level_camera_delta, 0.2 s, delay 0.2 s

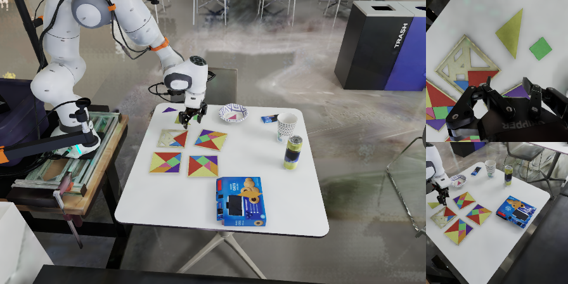R -100 877 1147, -12 99 10, 78 4 63, 73. Camera 920, 0 65 76, 100 0 0

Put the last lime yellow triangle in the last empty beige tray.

R431523583489508487500
